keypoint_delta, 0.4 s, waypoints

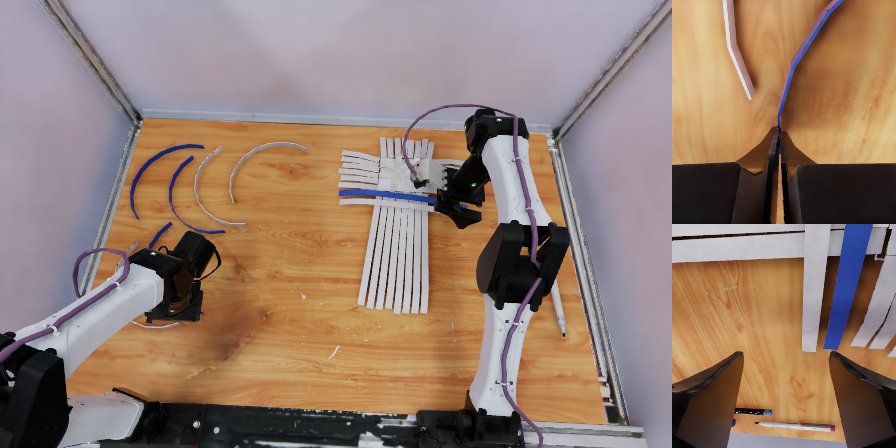R 282 796 393, -22 97 -10, 15 13 98, 69. L -306 830 170, -35 94 -3, -2 2 100, 1. Camera 855, 0 91 41, 100 0 0

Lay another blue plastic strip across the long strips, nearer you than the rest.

R479484482456491513468488520 L510443512493495516491497525
